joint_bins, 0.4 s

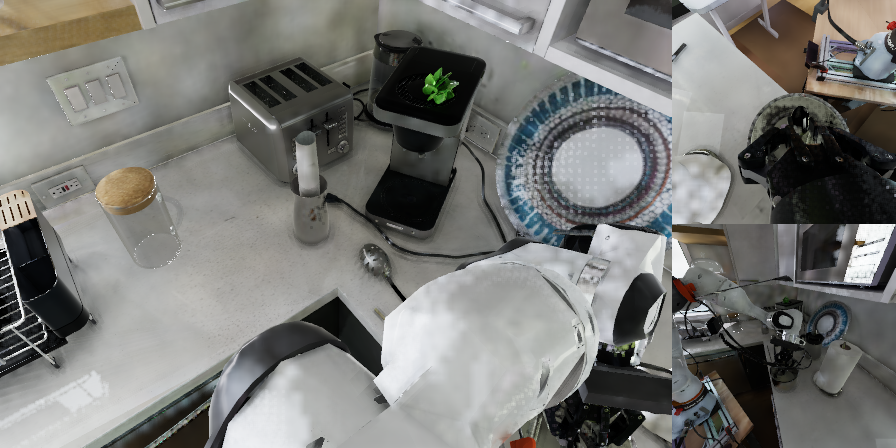R joints 0 14 -32 -111 -17 99 -38, 373 -330 106, -55 -14 -82, -19 98 -4, 31. Camera 92 -54 802, 62 23 -75, 35 -94 0

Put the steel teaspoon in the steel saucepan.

127 126 128 121 129 137 130 0
